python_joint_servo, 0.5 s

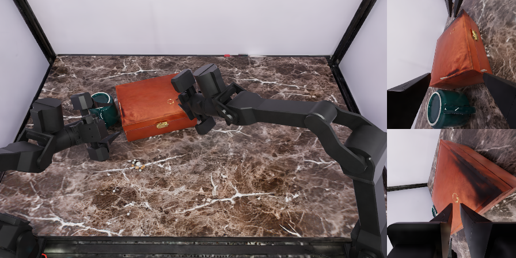R joints 48 123 89 0 0 89, 401 47 118, 55 62 -56, -36 -42 -83, 11. L joints -16 80 25 30 22 66, 337 238 112, 70 -59 -40, -62 -21 -76, 82. Camera -121 0 721, 58 1 -82, 2 -100 0
right.servo_j([0.844, 2.155, 1.558, 0.005, 0.000, 1.558])
right.gripper.move(0.011)
left.servo_j([-0.283, 1.404, 0.432, 0.526, 0.381, 1.157])
left.gripper.move(0.082)

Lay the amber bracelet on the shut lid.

right.servo_j([0.843, 2.124, 1.524, 0.009, 0.000, 1.558])
right.gripper.move(0.012)
